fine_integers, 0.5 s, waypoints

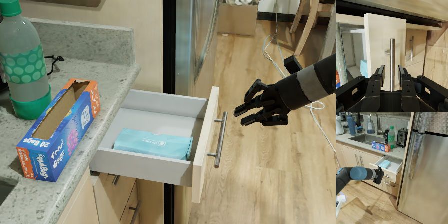R 464 -260 -45, 75 16 -64, -62 -14 -77, 24. Camera 327 478 511, 34 -73 -60, -91 -42 0
46446,-26010,-4516,-18493,14833,-7086,2392

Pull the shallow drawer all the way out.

50584,-24978,-8464,-18392,14872,-6949,2411
